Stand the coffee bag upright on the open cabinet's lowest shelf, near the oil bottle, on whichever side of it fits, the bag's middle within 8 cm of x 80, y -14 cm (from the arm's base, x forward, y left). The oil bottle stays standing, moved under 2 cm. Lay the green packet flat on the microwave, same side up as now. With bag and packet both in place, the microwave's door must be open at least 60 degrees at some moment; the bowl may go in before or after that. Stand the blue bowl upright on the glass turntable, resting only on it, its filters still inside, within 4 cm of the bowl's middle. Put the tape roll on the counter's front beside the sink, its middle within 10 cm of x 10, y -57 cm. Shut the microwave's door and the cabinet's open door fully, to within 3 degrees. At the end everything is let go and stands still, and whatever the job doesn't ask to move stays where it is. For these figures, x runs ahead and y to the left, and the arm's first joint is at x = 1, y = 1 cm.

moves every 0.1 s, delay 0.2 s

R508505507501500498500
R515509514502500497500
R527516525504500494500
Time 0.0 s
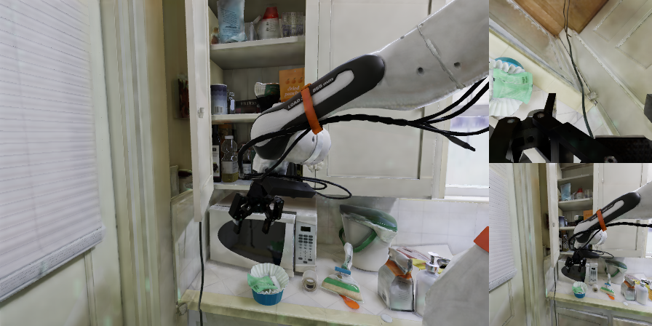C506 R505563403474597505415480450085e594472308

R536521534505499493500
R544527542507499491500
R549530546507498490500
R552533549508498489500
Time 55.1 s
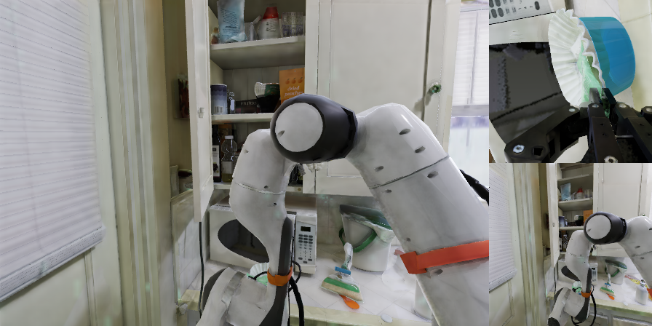C506 R511621435534525591473595484005e534494356

R501503497
R501503497
R502495497
R502488497
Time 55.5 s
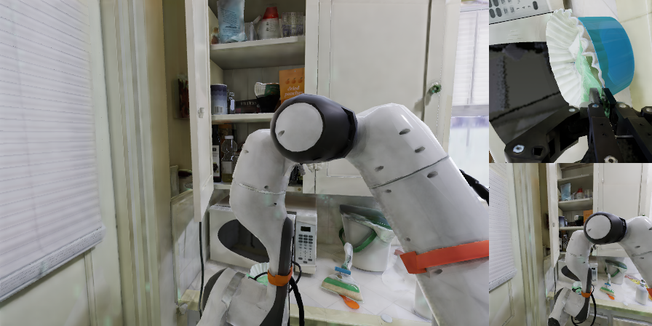C506 R511621434533526591472595483005e534494356

R503481495
R504473492500499500496
R508466487501498499496
R511459483503497499496
R512457483504497498496
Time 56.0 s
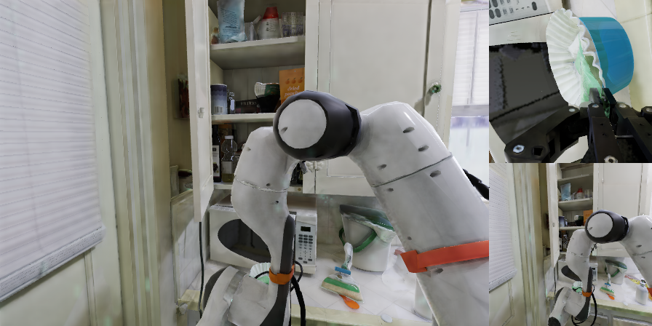C506 R511620433532527591472594482005e535492355

R512457484504497498496
R510463489504498498496
R507469494504499498496
R504475498504499498496
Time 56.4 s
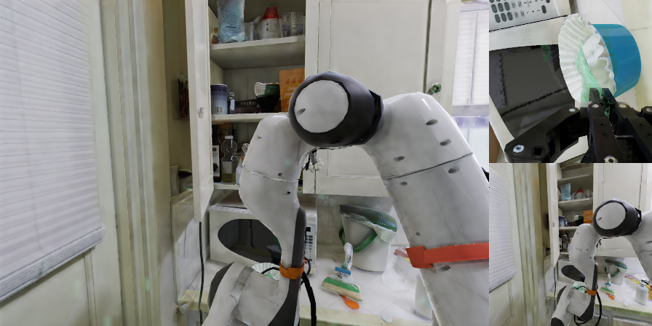C506 R513615428530527591472594481005e540487351

R502479500504500498496
R500480500504500498496
R500480501504500498496
R500481501504500498496
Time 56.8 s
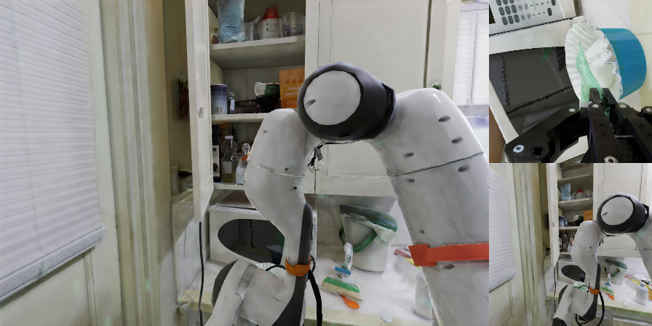C506 R515613427529527592472594481005e542485349

R501485500503500498496
R502491499
R503497500
R503501500
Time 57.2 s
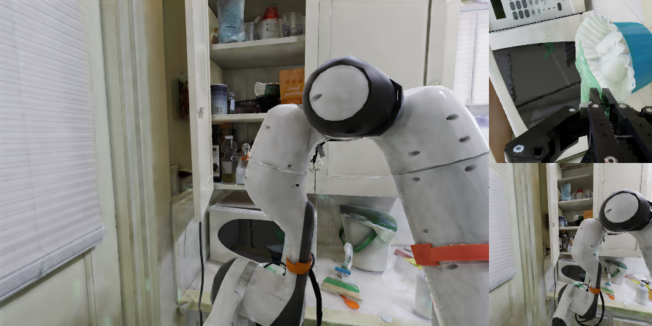C506 R514608427528524593473595484005e543484348

R503502500
R501503500
R500502500
R499502500
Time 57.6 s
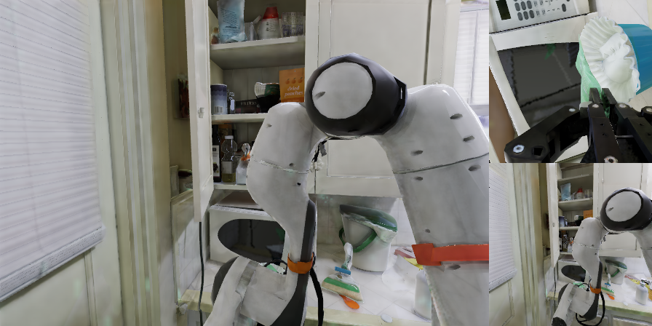C506 R515607427529523593474595485005e544483347

R499502501
R499502501
R499502501
R499502501
R499502501
R499502501
R499502501
R499502501
R498501501
R498501501
R498500501
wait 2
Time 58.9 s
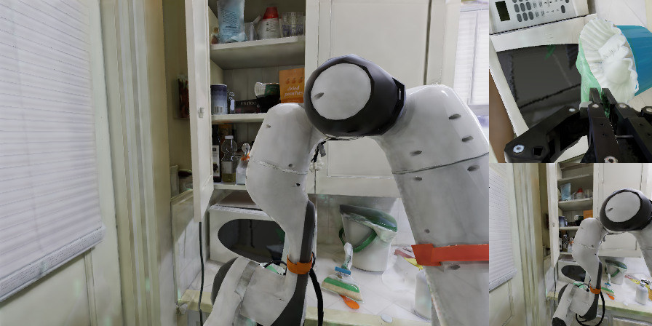C506 R515608427530523593474595485005e543484347

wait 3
R502490498499498500496
R503481497498495501496
R505465496497492501496
R507453495496490502496
R510438499495489502496
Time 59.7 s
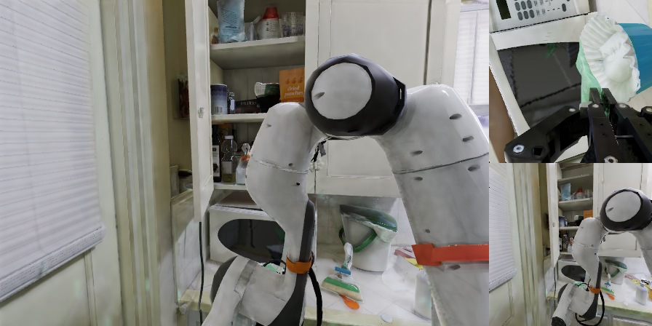C506 R514607428529523593474595484005e545482346

R514429502494489502496
R517423510494491502496
R518421515494494502496
R520424522495496502496
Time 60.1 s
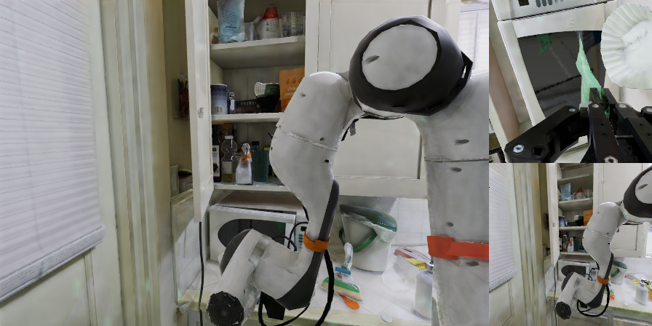C506 R514589430522528593474594478005e561474336

R520429526495497502496
R524441535494498501496
R524451543493499501496
R526467554493499501496
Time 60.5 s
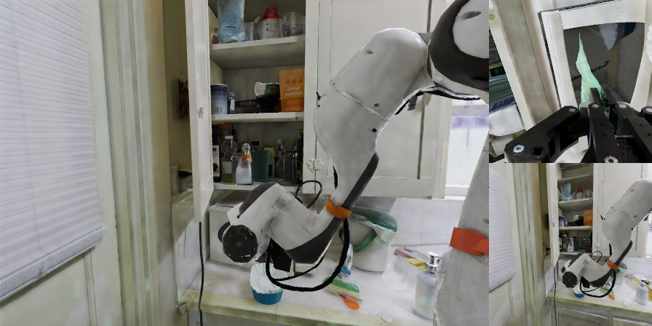C506 R518570438520532593473593474005e578470327

R526479561494499501496
R525493566495498501496
R523501569496497500496
R520508567496497499496
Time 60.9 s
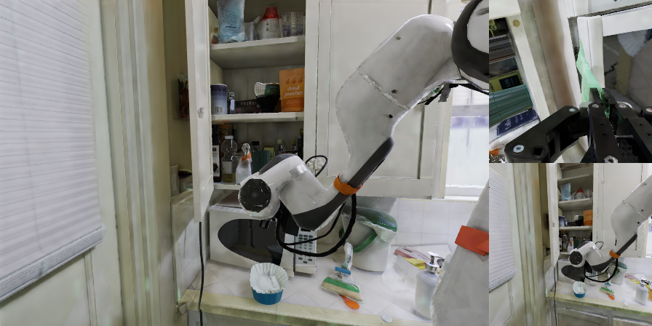C506 R527558453521538590470590469005e584469325

R517510564496497499496
R512510556497497499496
R508509549498496499496
R505508540498496499496
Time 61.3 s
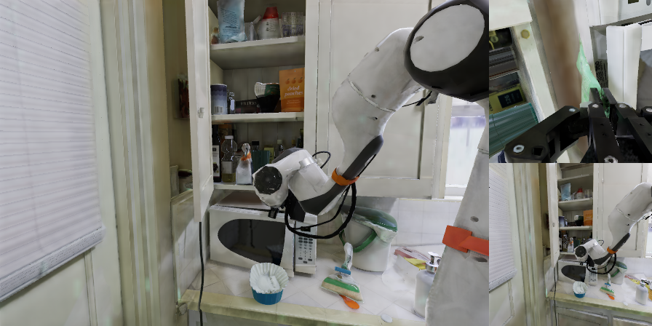C506 R535559471521542588469589465005e580470333

R503508533499496499496
R502508529499496499496
R502508526499496499496
R502508525499497500496
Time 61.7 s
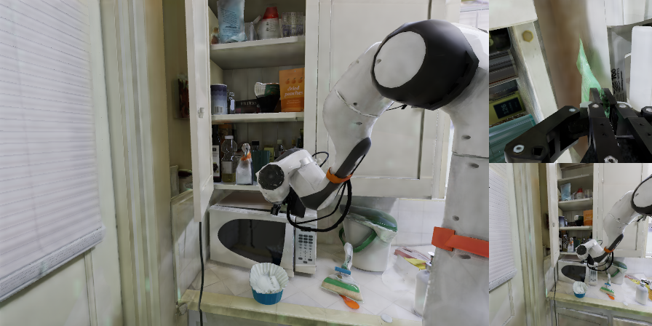C506 R538560482521543588469588464005e575472341

R503509525500497500496
R503509524500497500496
R503510524500497500496
R501508518500497501496
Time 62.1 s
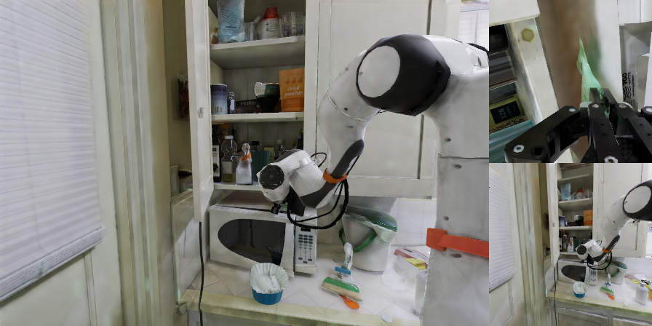C506 R539562489521543588470588464005e572474346

R500506512500497501496
R498505507500497501496
R499505503500497501496
R499505502500497501496
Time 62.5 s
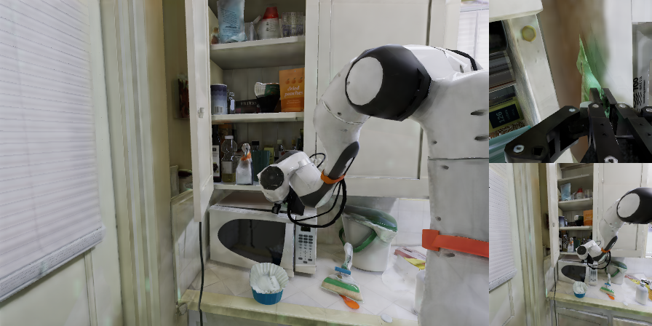C506 R540563493521543588471589464005e570475349

R499505501499497502496
R500504501
R500504500
R499504500
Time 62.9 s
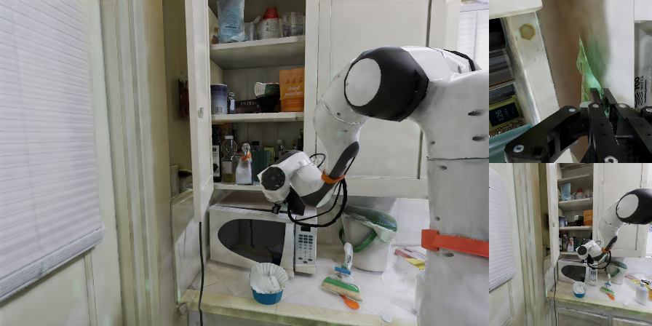C506 R539563493520543588471588463005e570475350

R499504499
R498504499
R498504499
R498504499500500500518
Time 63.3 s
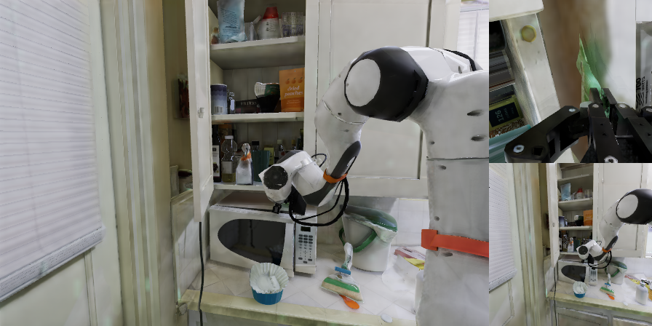C506 R540563494518543588471588463005e570475350

R499503499500500500518
R500502499500500500517
R501497500501500499508
R502492501
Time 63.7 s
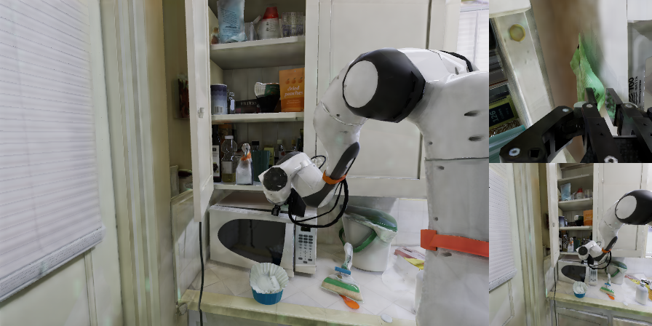C506 R539566493518545588471587461018e570475351

R502490501
R502491501
R501493499
R501495498
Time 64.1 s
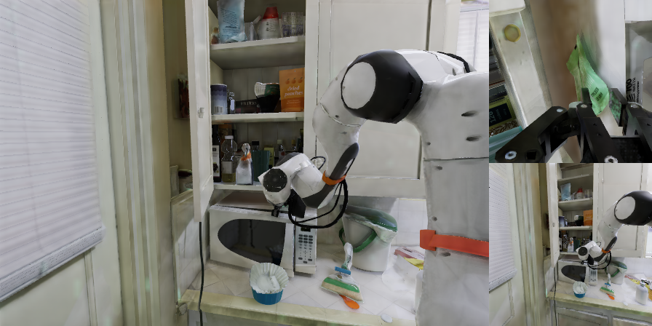C506 R539565494518544588471588462023e569476351

R501497498
R501499498
R500497491
R499494484
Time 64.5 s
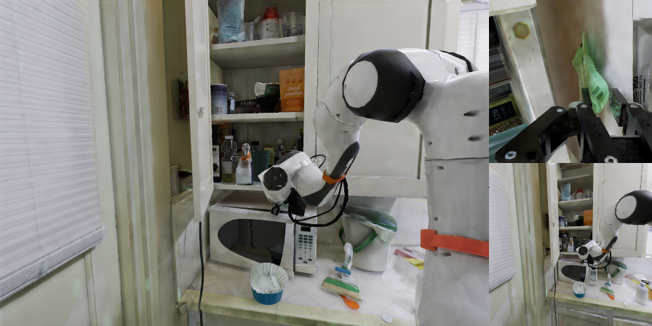C506 R539564494518544588471588462023e570475350

R497492477
R497490472
R494490466
R491491462
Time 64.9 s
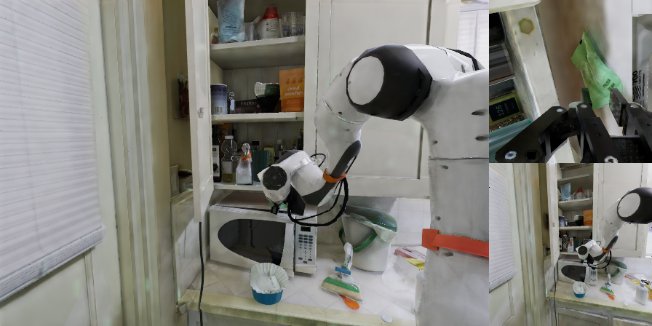C506 R538562492517543589471588463023e571474348

R486492453498502498500
R481492447498502497500
R476490437499501497493
R474488430499501496493
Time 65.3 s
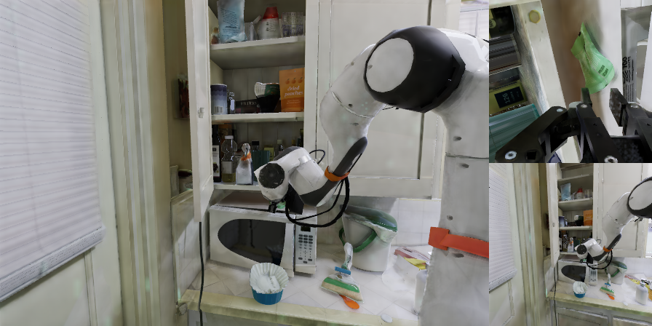C506 R533558482518541589472589464023e575472340

R474487425499501496492
R474486423498501496500
R475486423498501496495
R475487423498501496500
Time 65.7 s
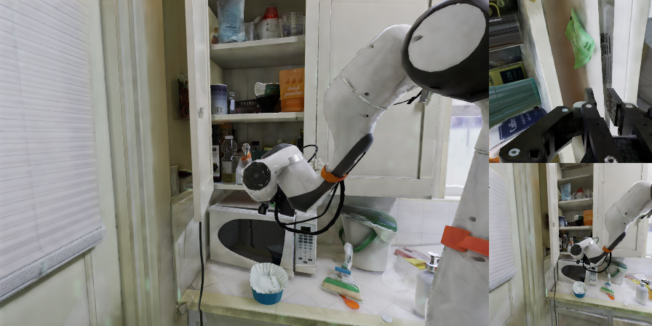C506 R523553466518539590475590466014e579470331

R475487424498501496495
R475488425497501496500
R475488426497501496494
R474489428497501496500
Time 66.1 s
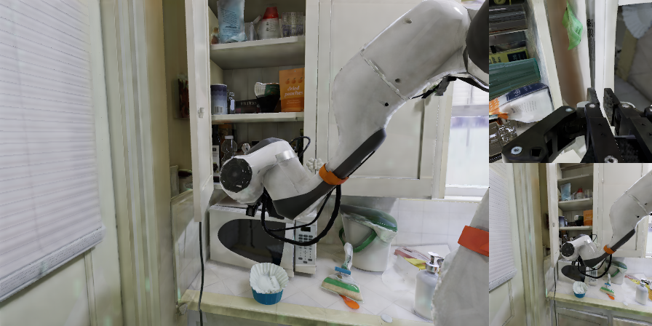C506 R513547445519537591477592467008e585469321

R472490429497501496495
R470492430497501496500
R464495433497501496500
R458496437496501496500
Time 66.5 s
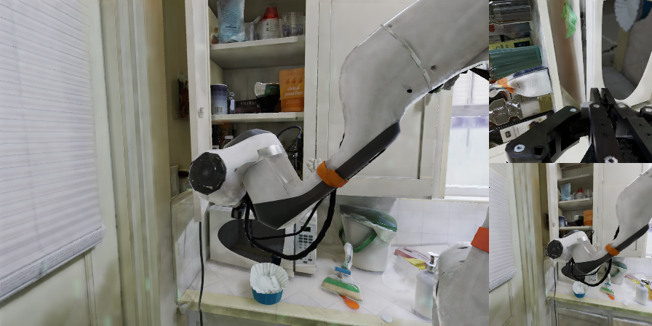C506 R503541424520535591480593469002e588470315

R450499442495502497500
R443504446495502498500
R435509455494503498498
R429513461494503498498
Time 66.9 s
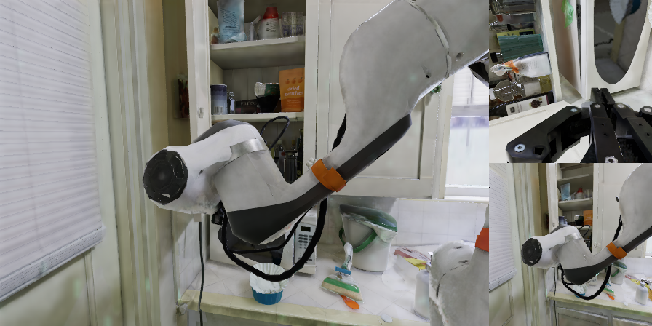C506 R490537402519533593482594471002e585470315

R429516478494504499498
R430517491494504499498
R446517513494505499498
R459515529495504499498
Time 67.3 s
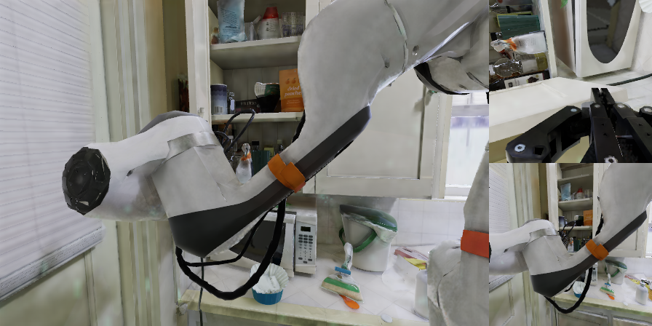C506 R474536393518533593483594470002e574470319

R475512540496503499498
R487509546496503498498
R492508542496501498498
R492508535496500498498
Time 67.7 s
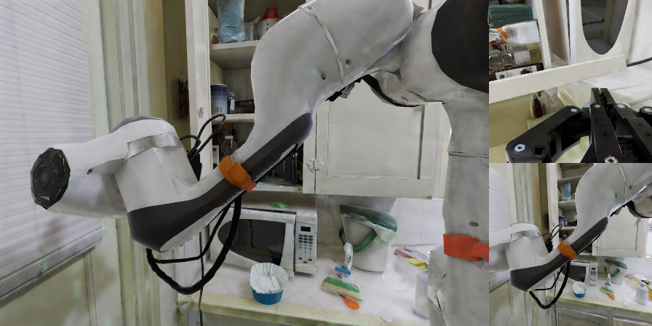C506 R464538400521534591482593469002e562472326

R491508522496499498498
R491508511496499498498
R490509504497499498498
R490509502497498499498
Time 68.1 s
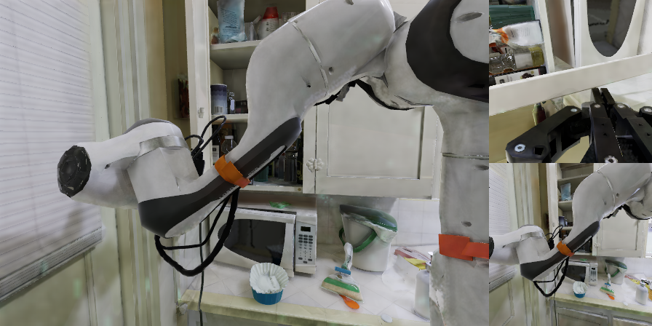C506 R464538410523535591481593469002e560473328

R491509502497498499498
R491509502497499499498
R493508502497499498498
R494506502
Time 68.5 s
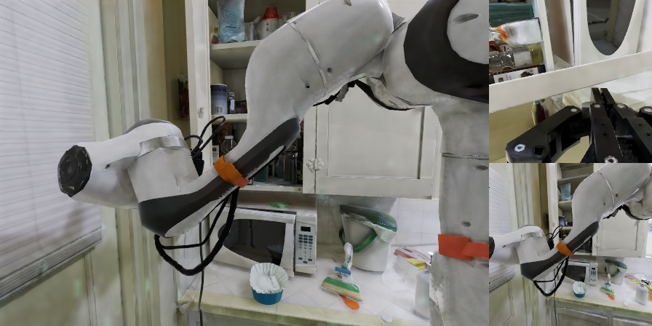C506 R463539410522535591482593468002e559473329

R496504501
R499501499
R500500498
R502499497
